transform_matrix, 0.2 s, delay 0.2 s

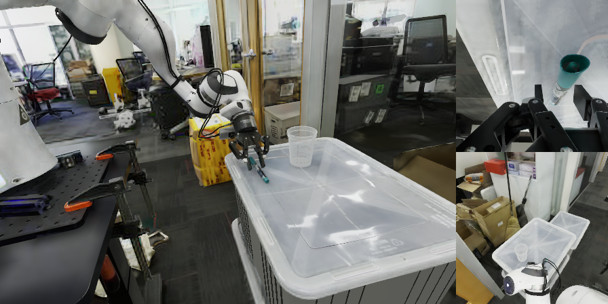R 550 111 28, -1 -70 -71, 100 0 -2, 40. Camera 328 -520 386, 19 89 -42, 96 -25 -9
matrix: -0.013 1.000 -0.011 0.550 0.715 0.001 -0.700 0.111 -0.700 -0.017 -0.714 0.028; gripper: 0.040

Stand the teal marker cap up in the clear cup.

matrix: -0.006 1.000 -0.001 0.556 0.728 0.004 -0.685 0.111 -0.685 -0.005 -0.728 0.021
